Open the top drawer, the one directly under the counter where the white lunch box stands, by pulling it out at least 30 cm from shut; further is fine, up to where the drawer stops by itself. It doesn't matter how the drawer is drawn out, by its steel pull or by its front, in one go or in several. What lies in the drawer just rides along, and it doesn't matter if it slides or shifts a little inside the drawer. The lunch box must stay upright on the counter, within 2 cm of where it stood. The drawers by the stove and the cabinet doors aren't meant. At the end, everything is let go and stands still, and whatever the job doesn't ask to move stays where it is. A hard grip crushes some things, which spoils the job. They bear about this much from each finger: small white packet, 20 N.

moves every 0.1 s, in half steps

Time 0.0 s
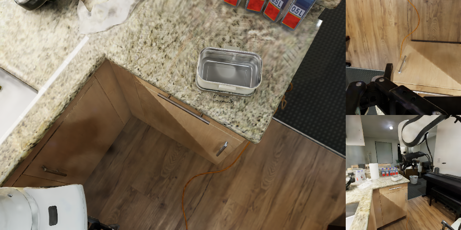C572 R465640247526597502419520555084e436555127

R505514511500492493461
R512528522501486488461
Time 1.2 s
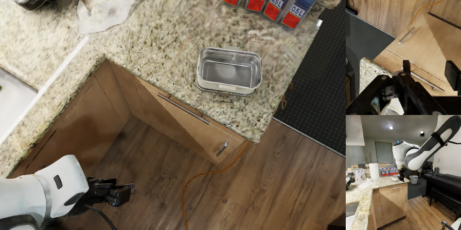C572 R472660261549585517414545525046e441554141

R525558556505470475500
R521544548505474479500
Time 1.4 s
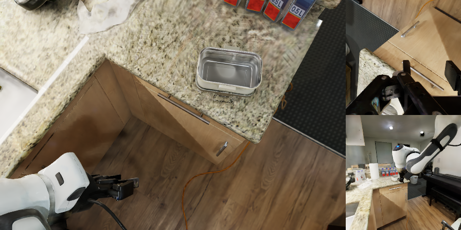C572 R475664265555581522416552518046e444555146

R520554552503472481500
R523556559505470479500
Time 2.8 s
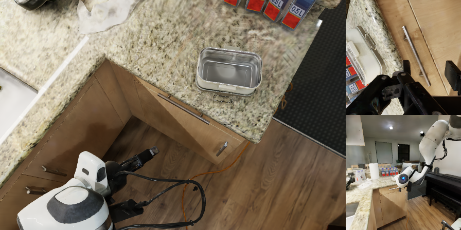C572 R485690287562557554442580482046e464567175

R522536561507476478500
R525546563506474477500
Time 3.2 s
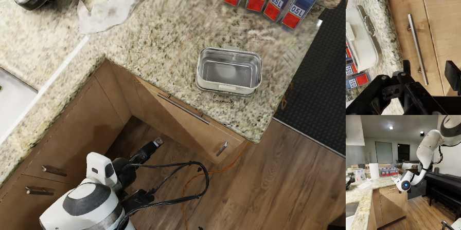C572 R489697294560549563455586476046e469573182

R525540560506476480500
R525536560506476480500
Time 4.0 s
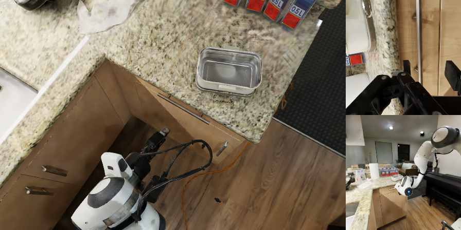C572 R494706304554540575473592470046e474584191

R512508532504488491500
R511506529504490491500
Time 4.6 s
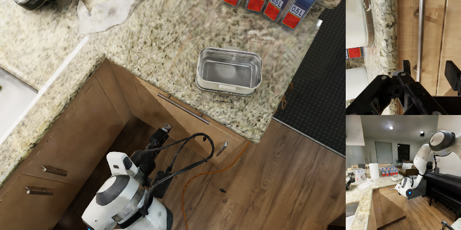C572 R495709308551537578479593469046e476587193

R504498515503496495500e486506510
R502494516505496496500
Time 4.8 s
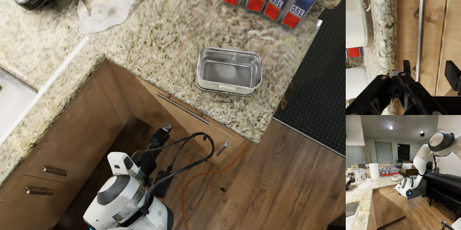C572 R496709308551537578481593469046e475588194

R500492514504496498500
R502492511
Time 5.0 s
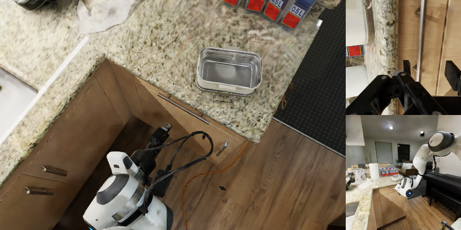C572 R496709309550536579481593469046e474588194

R504494508
R504496505
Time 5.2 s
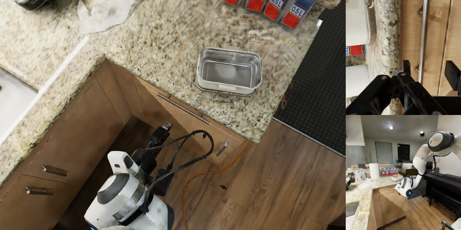C572 R496709309550535579482594470046e474588194

hold
hold
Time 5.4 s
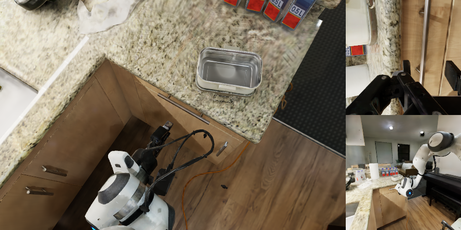C572 R496708310550535579482594470046e474588194

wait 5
R510516517
R521530536
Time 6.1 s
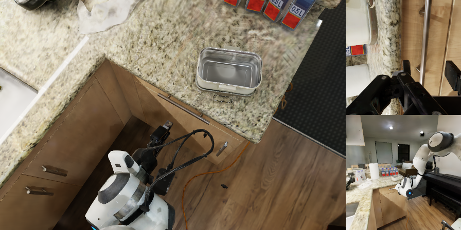C572 R497709310550534580482594471046e474589195

R534546557
R540556570
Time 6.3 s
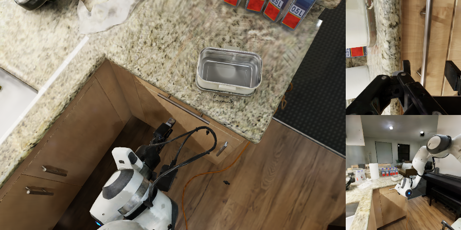C572 R499711314550534580482594472046e475592197

R540558573
R530548559e501566537
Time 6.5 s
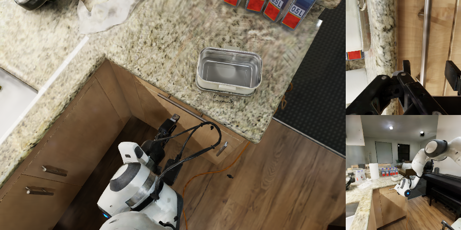C572 R502714318550534580481594472046e477597199

R525540553e495558533
R520530549497500498500
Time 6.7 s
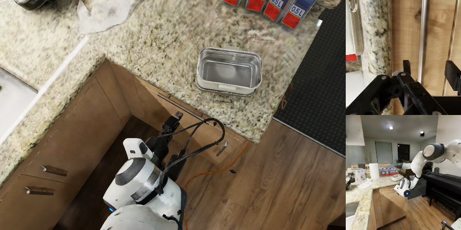C572 R505717321550534579482594471046e476601201

R515522546
R516520540
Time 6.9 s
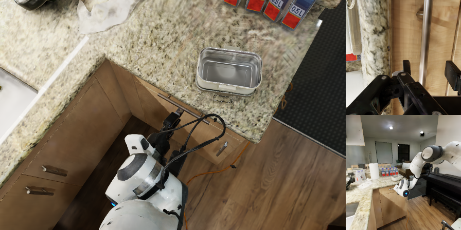C572 R505718324550533580482594472046e476604203

R518518531
R516518526
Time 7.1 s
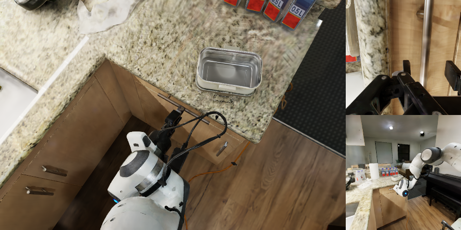C572 R506719326550533580482594472046e476606204

R514516522e488524514
R513514521e485522514
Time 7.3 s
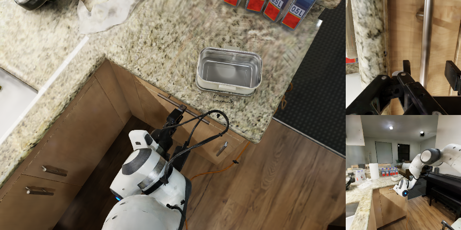C572 R507720327550533580482594472046e476607204

R510512521
R507510519
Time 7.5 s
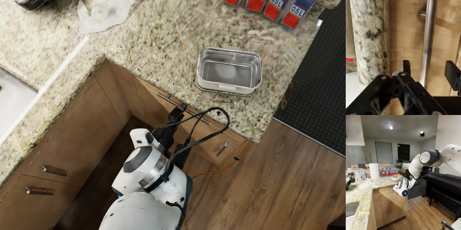C572 R508721329550533580484594471046e475609205

R505510513
R506510506497504505500
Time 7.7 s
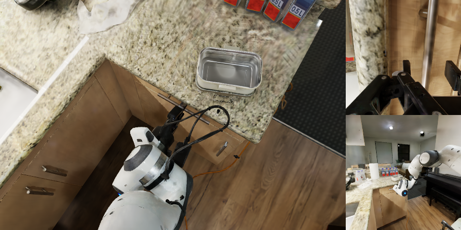C572 R508721330550533580484594471046e475610206

R506508502497504505500
R504506501498504503500
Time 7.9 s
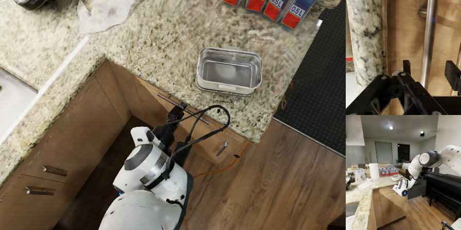C572 R508721331549533580484594471046e475610206

R506504499498504503500
R504504498498504503500
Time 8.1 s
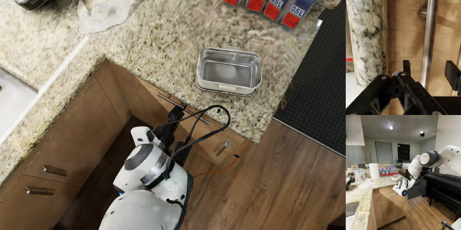C572 R508721331550533580483594471046e475610206

R504504498498504503500
R503502499
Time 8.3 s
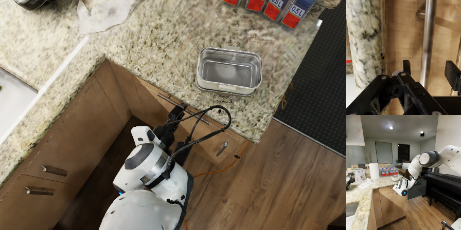C572 R509722330550534580482594471046e475610206

hold
hold
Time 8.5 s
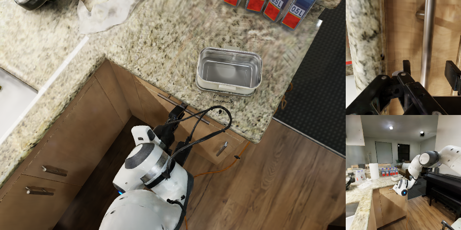C572 R509722330550535579481594471046e475610206

hold
hold
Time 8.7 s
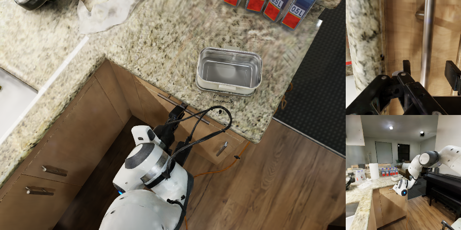C572 R509722330550535579481594471046e475610206

R500500500498500499460
R500500500498500499460
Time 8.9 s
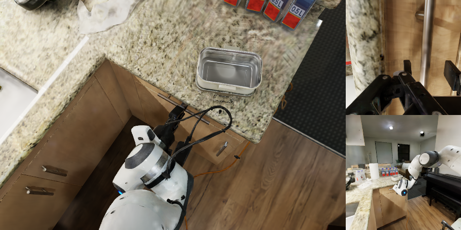C572 R509722330550535579481594471039e475610206

R500500500500500500460
R500500500500500500466
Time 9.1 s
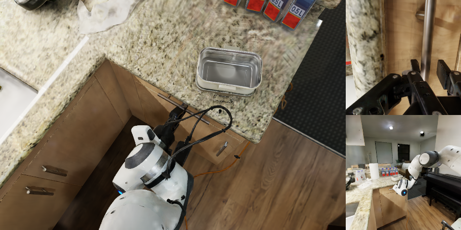C572 R509722331551535579481594471021e475610206

R500500500500500500475
R498502499500500500484
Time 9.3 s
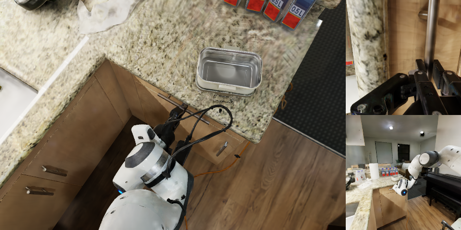C572 R509721331551534579482594471012e475610206

R498506496500500500488
R498506496500500500488
R498506496500500500488
R498506496
R498506496
R498506496
R498506496
R491506484
R483506472
R468506447
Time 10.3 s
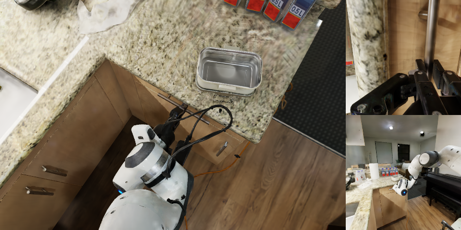C572 R509721331551534579482594471013e475610206

R452506422
R450506420
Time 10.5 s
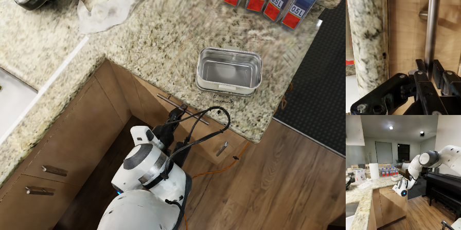C572 R508721330552532579483595472013e474610206

R436506399e462426481
R427506383495498504490e457418478
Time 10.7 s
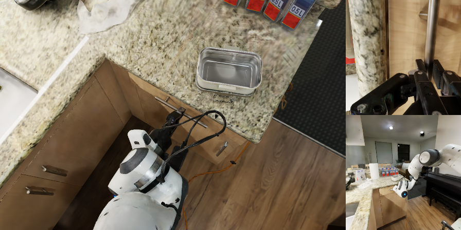C572 R507721327552532579483595473013e473607206

R417506369495498504490
R427506386495498504490
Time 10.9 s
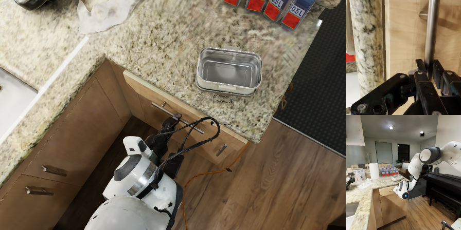C572 R504721323552532579483595473013e471604205

R427506383494498506490
R426506385497496505490
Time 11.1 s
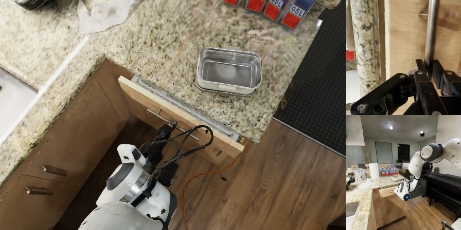C572 R499721315552533579483594472013e468599203

R424506381497498505490
R438506405e463450480
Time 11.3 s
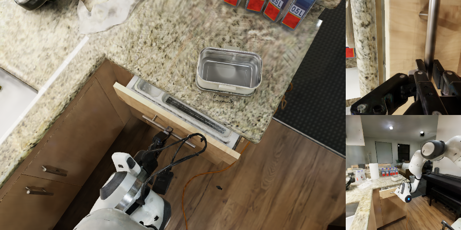C572 R496721309552533579483594472013e466596202

R437506404e460454480
R435506400
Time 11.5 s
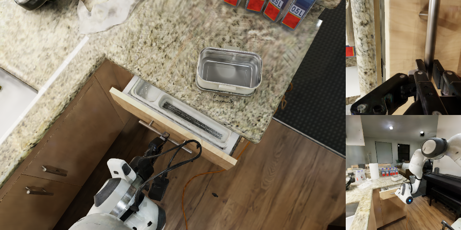C572 R493721305552533578483594471013e464594201

R427506390
R438506405
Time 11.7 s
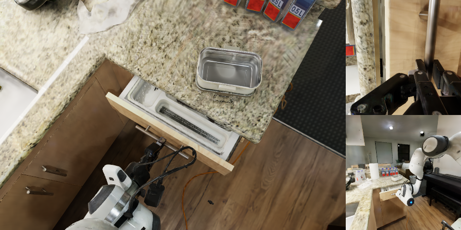C572 R490721300553533578483594472013e462592200

R435506400499496504490
R431506395499496504490
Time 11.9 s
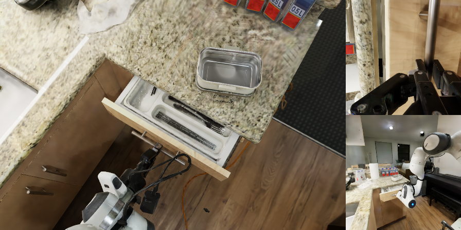C572 R488721296553533578483594472013e461590199

R426506388499496504490
R436506406498496506490
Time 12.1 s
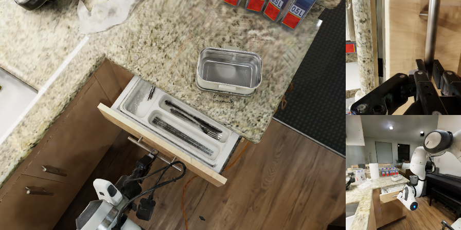C572 R484721291553533578483595472013e459588199

R432506401498496506490
R430506397498496506490e463468480
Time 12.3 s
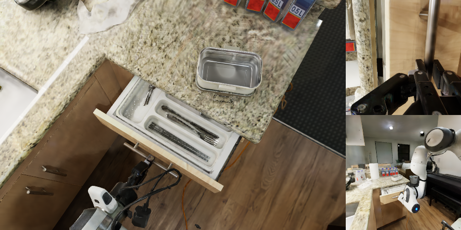C572 R482721286552533579483594472013e458586198

R425506389498496506490e459468479
R436506406498496506490
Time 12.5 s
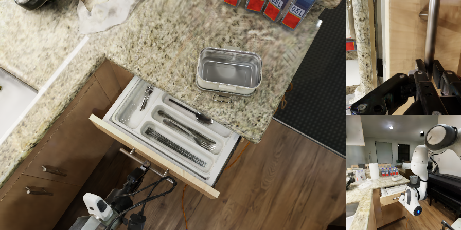C572 R478721281553533578483594472013e455585197

R432506401498496506490
R430506400498496506490
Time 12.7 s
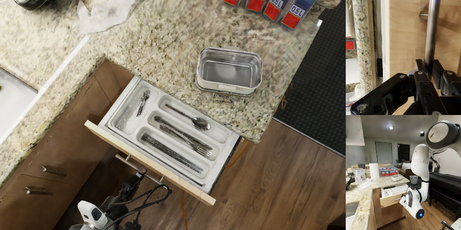C572 R476721276553533578483594472013e453584196

R428506396498496506490
R436506409498496506490
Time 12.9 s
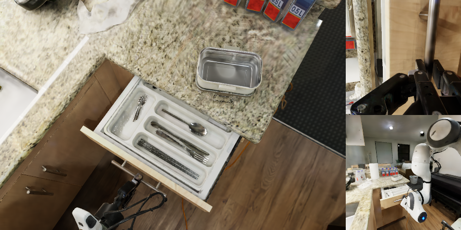C572 R473721271553533578483594472013e451583195

R438506413498496506490
R443508423498494506490
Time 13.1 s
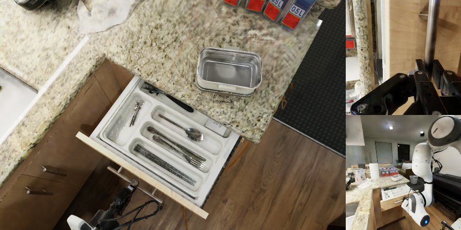C572 R470721267553533578483594472013e450582195

R449508429498494506490
R452508436498494506490
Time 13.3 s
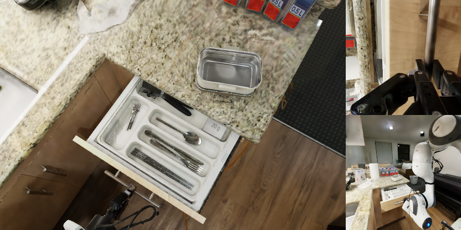C572 R468721265553533578483594472013e449582194

R455508441498494506490
R459508446498496506490
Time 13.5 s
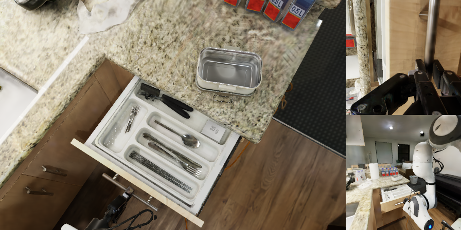C572 R467721262553533578483594472013e448581194

R460508449498496506490
R460508452498496506490
